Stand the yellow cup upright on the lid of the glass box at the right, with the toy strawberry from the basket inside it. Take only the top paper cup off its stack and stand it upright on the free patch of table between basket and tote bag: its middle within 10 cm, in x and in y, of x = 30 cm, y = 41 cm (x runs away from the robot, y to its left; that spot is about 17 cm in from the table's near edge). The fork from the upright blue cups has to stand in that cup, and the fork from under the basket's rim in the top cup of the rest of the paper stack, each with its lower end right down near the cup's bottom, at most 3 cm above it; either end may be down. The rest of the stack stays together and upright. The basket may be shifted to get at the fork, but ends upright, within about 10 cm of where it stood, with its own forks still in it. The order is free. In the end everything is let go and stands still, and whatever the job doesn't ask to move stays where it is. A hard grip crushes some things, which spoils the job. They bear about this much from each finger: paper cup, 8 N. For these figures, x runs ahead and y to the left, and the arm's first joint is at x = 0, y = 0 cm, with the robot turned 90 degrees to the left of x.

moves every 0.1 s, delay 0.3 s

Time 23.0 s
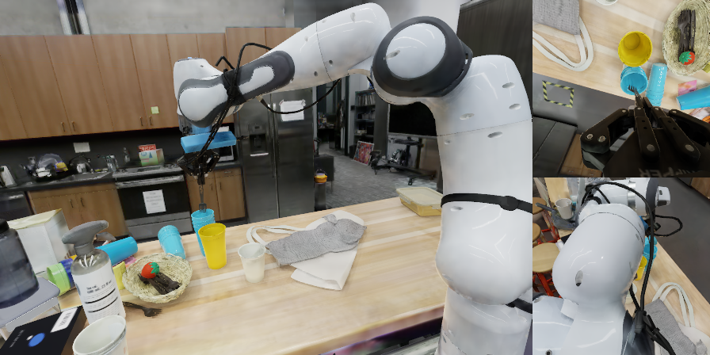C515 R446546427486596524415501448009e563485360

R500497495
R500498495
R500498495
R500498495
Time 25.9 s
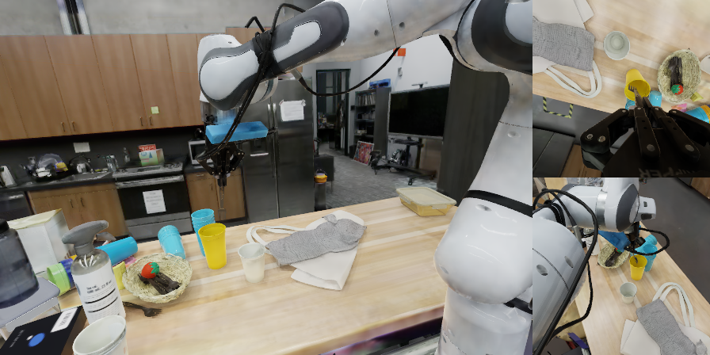C515 R470545402487598518416499447009e583477333

R530525481505500503492
R516514490504500503492
R506506496503499503492
R500502500502499503492
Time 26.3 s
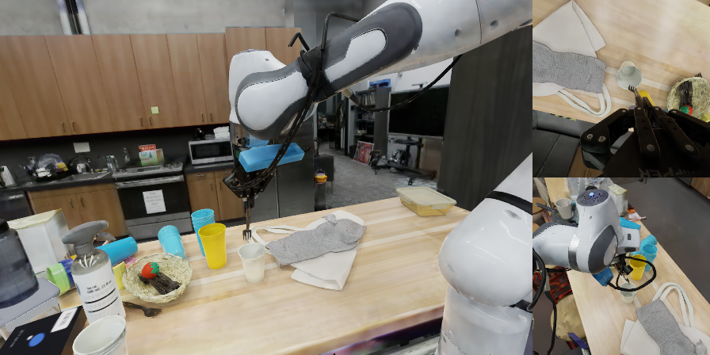C515 R487556390488597521415501448009e596479315

R497500501501499503492
R495500501
R495500501
R495501500
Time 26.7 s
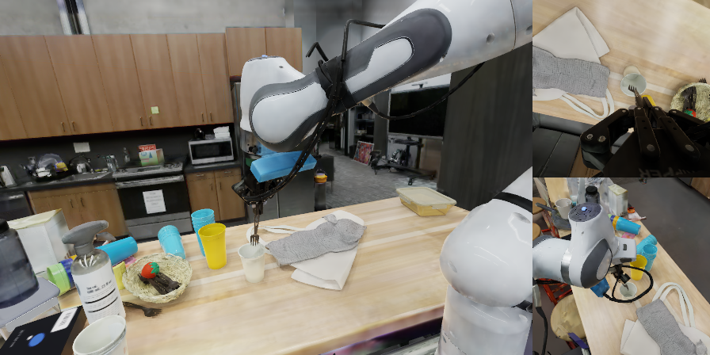C515 R491559388487596523415501448009e600481311

R497501500
hold
hold
hold
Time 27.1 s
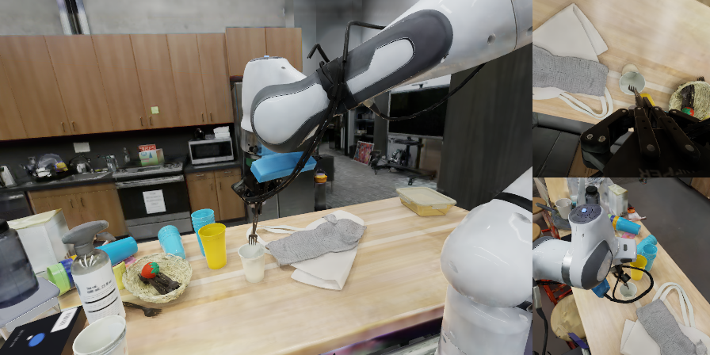C515 R490559388485596523415499447009e601481311

hold
R498510502
R496521504
R496535505
R496543504
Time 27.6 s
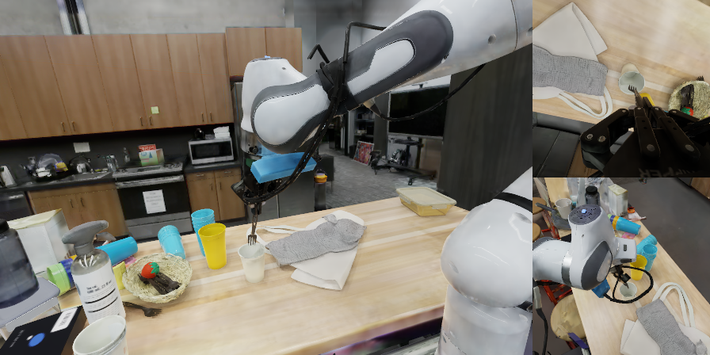C515 R490559388484596524415499447009e601481311

R496540503
R497535502
R497529502
R497524503
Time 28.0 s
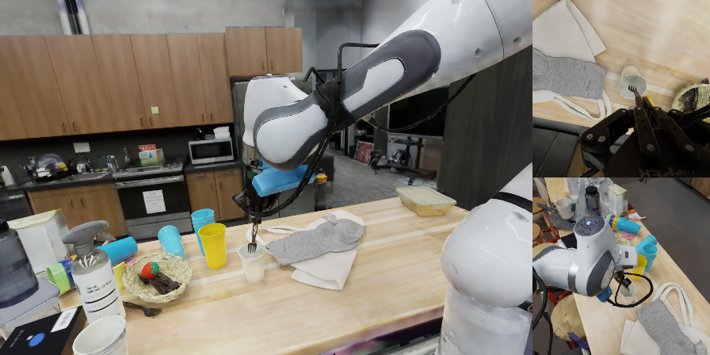C515 R489568390483596523415498447009e599480313

R498520503
R498517504502502499492
R499512504502503499492
R499511504502503498492
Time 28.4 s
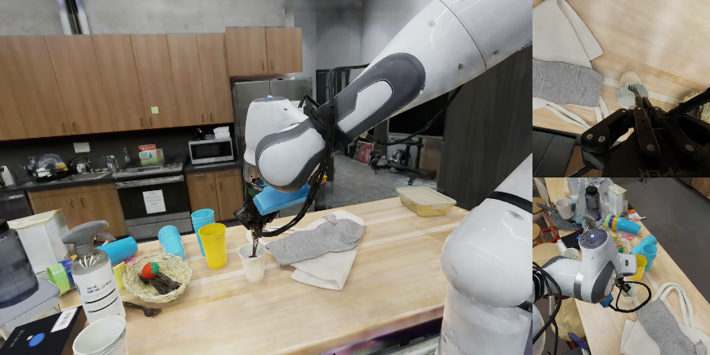C515 R489577389483596522416498446009e596479316

R499510504502502498492
R499510505502502498492
R499511505502502499492
R499511505502502499492
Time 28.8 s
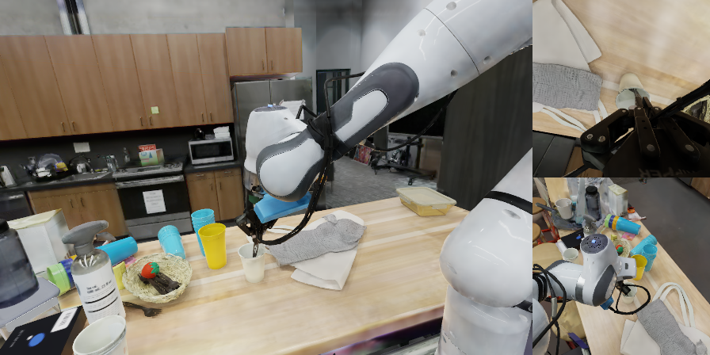C515 R488580389483596522416498446009e594479317

R500508505502502498492
R500505505502502498492
R499502505502502498492
R499501505502502499492
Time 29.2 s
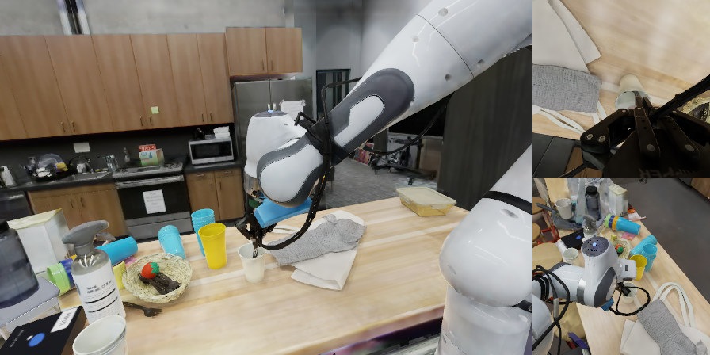C515 R488583389483596522416498446009e593478318

R499501504502502499492
R499501504502502499492
R499501503502502499492
R499501502
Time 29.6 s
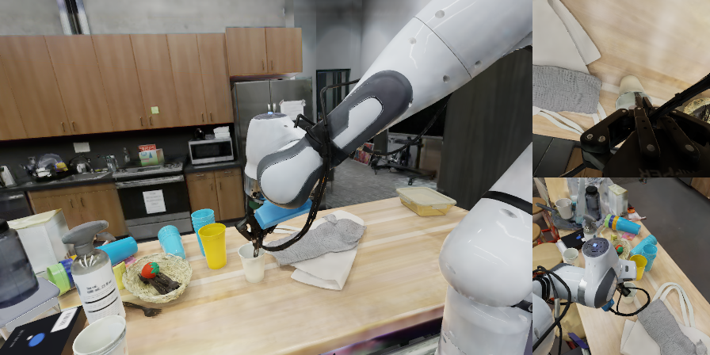C515 R488584390483596522416498446009e593478319

R498500502
R498499501
R499499501
R498498500
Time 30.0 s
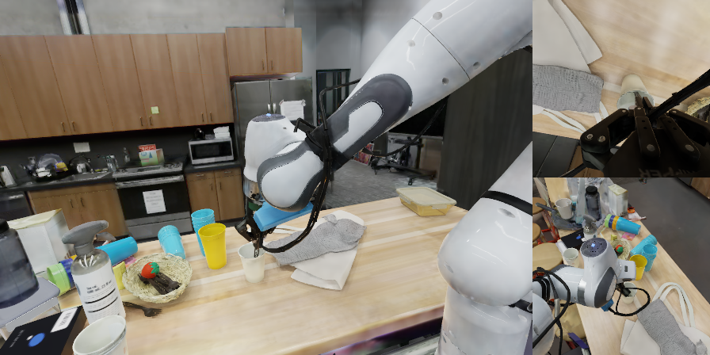C515 R488584390485596524415500447009e592478319

R498498500
hold
hold
hold
hold
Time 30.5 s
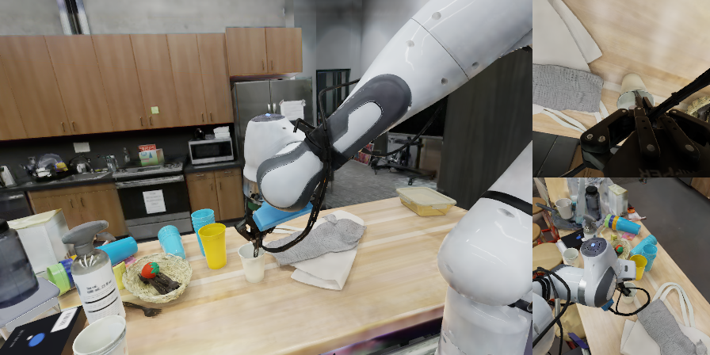C515 R488584391484596524415500447009e592478319

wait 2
R501500500500500499540
R501500500500500499540
R501500499500500499540
R501500499499500499539
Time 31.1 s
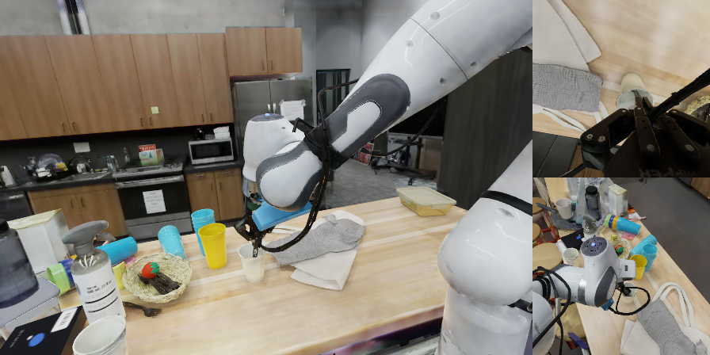C515 R488584391484596524415499447009e592478319

R501500499499500500530
R501500500500500500521
R501500500500500500512
hold
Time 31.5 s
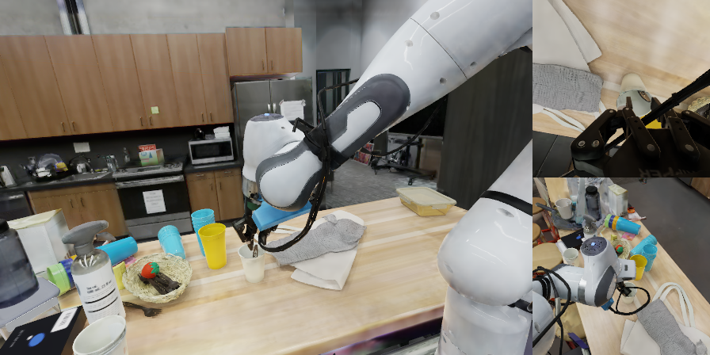C515 R488584391485596524415500447042e592478319

hold
hold
hold
hold
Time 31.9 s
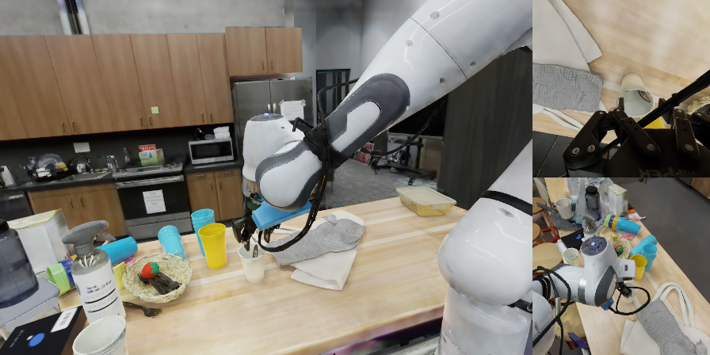C515 R488584391485596524415500447059e592478319

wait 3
R502490498
R503480495
R484470496499496501500
R465462497499492501500
R442474501497487502500
R425490506496483501500
R413506511495481500500
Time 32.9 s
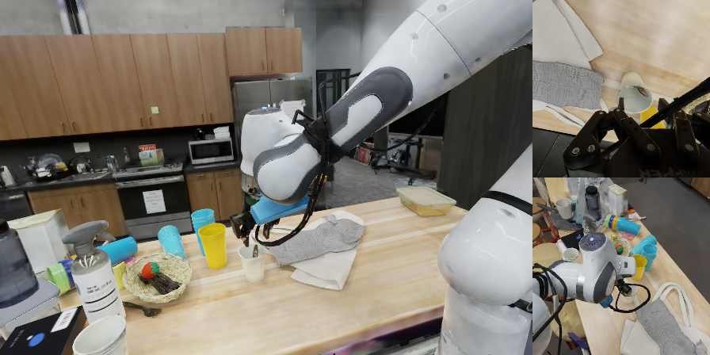C515 R486577390485596525416500446059e591478320

R407516515494481500500
R402519518494481500500
R400518519494480501500
R399519518494480502500
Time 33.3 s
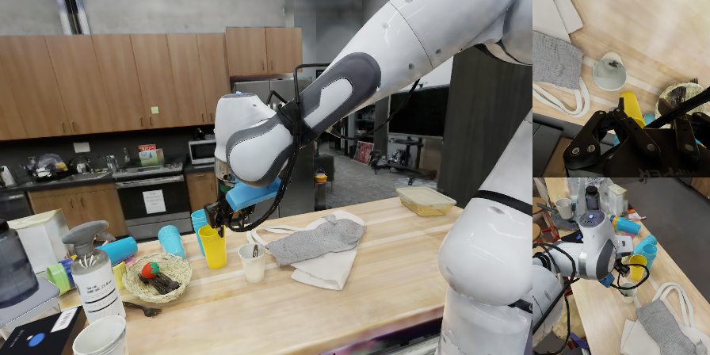C515 R469573391481596522424499435059e584477329

R400521516494480501500
R403525513495485501500
R405529510496489500500
R416530507497493500500
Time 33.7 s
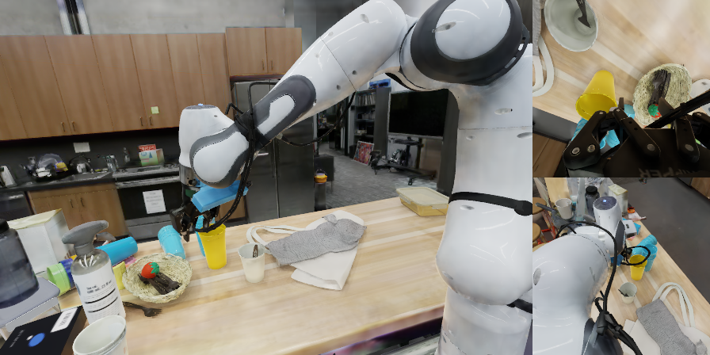C515 R440577397476596514438496421059e564484353

R426530506498496500500
R442525504
R455519502
R470511500
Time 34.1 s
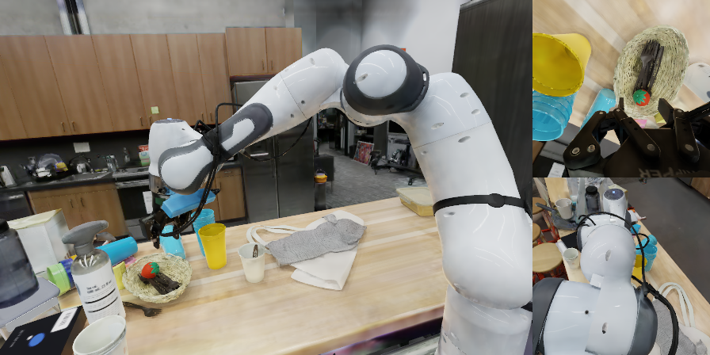C515 R420583400475596509445494417059e550495367

R480504498
R487501497
R491500496
R493501495
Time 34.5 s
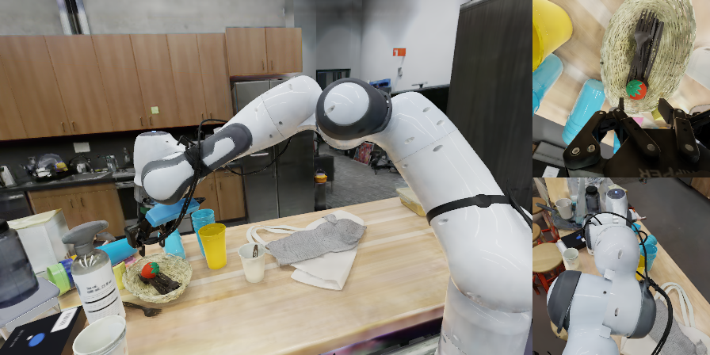C515 R409589402475597507446492416059e540504371

R493503494
R494503494
R496503496
R498502499
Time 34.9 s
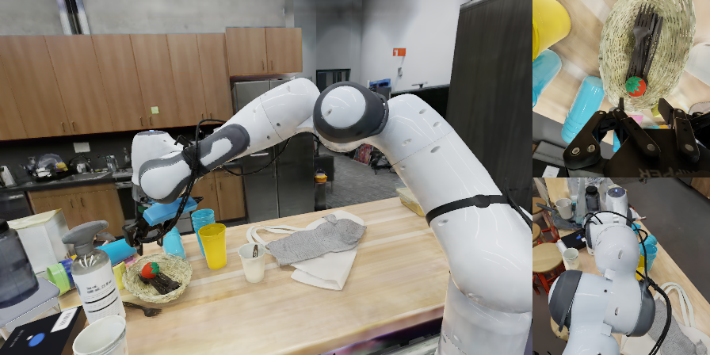C515 R408589402475596507446492416059e539506371

hold
R501499502
hold
hold
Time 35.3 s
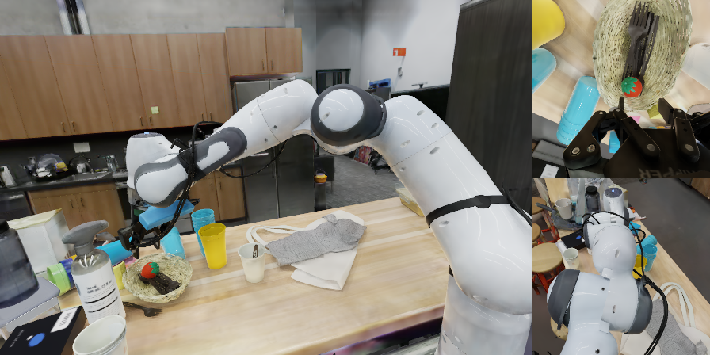C515 R406590400475596508446493416059e538507370

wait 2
R501508501
R500516502
R499528503
R497534504
R495534504
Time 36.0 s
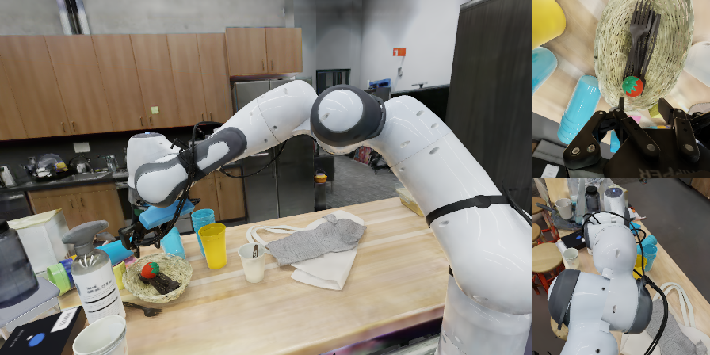C515 R406590401475597508446493416059e537507371

R494524502
R493519501
R492514501
R492512501
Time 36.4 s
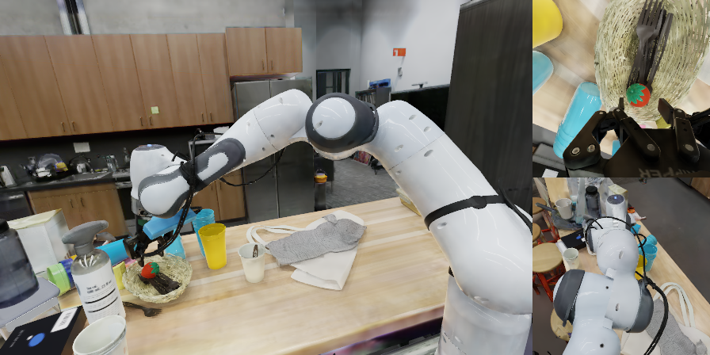C515 R407599402477597508446494416059e536510372

R492512501
R492510502
R491510502
R491509502
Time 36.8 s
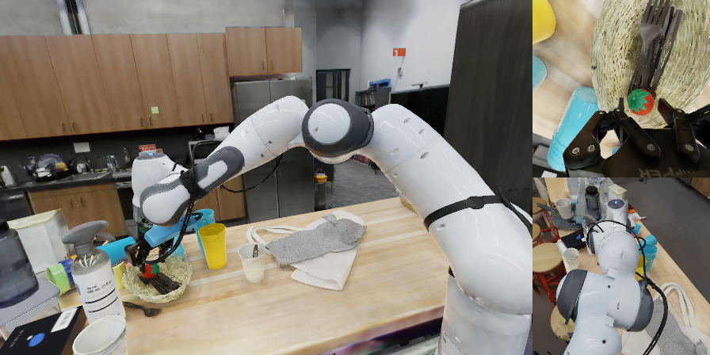C515 R406604402477597508446494416059e534512373

R491510502
R491508502
R492506502
R492503501
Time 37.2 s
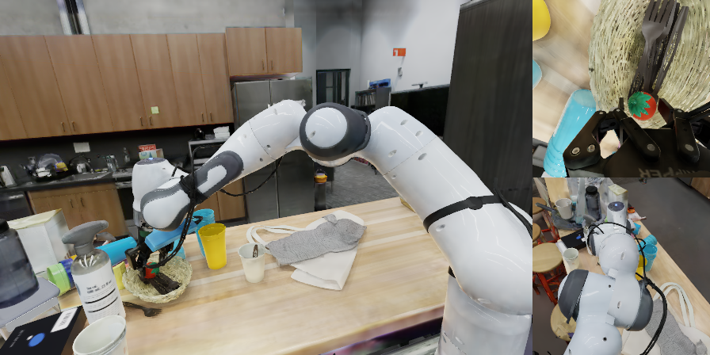C515 R406606403477597508446494416059e533514373

R493501501
R493500501
R494500501
R495501501
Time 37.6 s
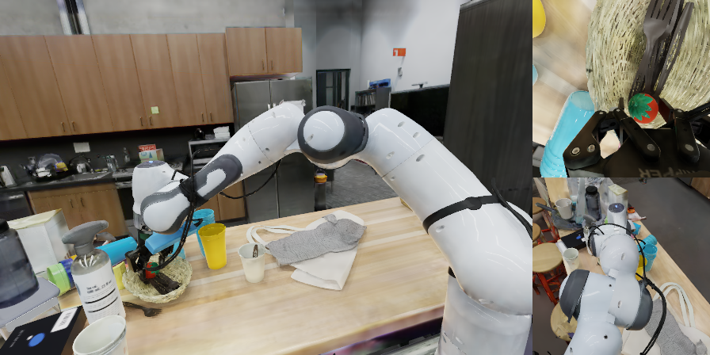C515 R405608403477597507446494416059e533515374

R497501500
hold
hold
hold
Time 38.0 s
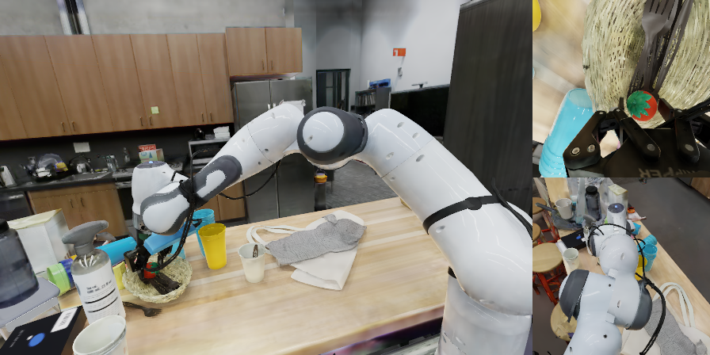C515 R404608403475597508446493416059e532515373

hold
R501500500500500500460
R501500500500500500460
R501500500500500499460
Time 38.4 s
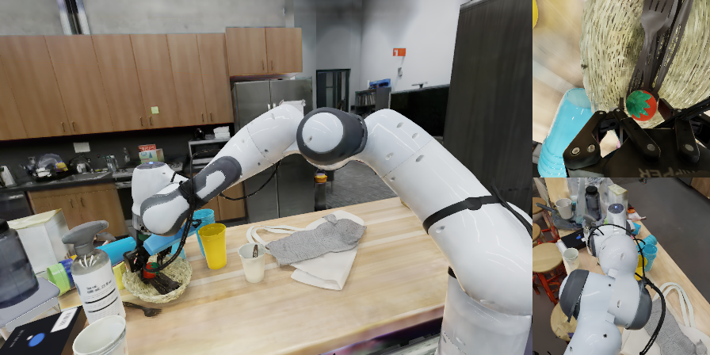C515 R404608403475596508446493416059e532515373

R501500500500500499460
R501500500500500499460
R501500500500500499460
hold
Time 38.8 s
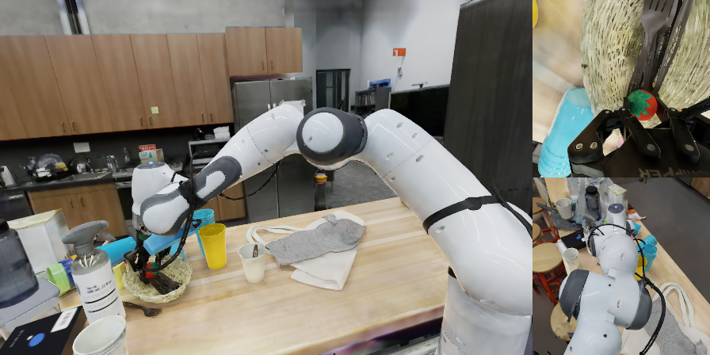C515 R404608403475596508446493416046e532515373

hold
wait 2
R503489499
R506478498
R516454497
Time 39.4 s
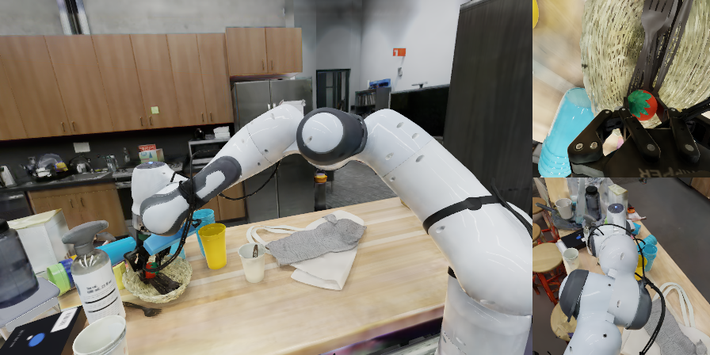C515 R404608403475597508446493416046e532515373

R526432495
R543424498496511496490
R558425500492521491490
R572439506489531487490
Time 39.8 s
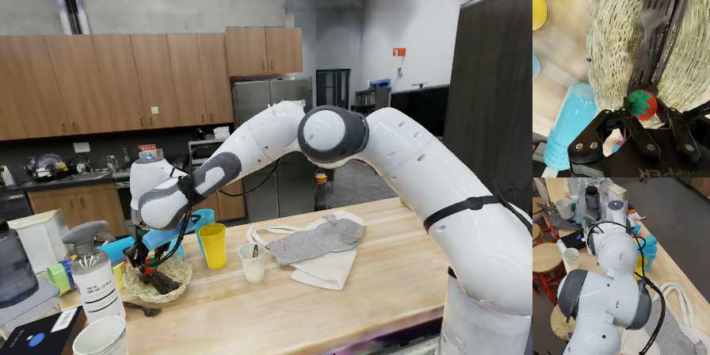C515 R404602404475596510446494416046e533513372

R577452510487537484490
R580468516488534486490
R579478521490529489490
R572489521492519494490
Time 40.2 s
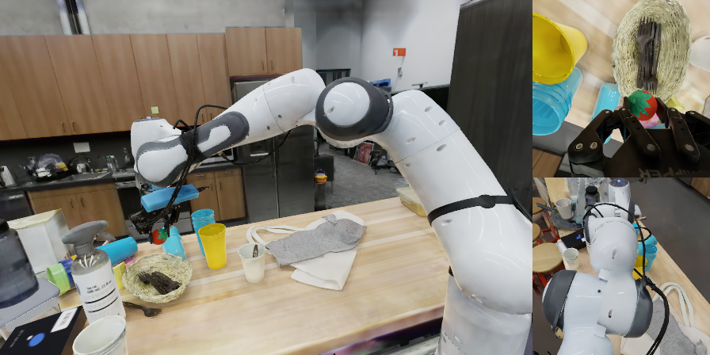C515 R417580407486599508428496431046e541503369

R569498519495510497490
R557503510496505498490
R546505502
R530504495
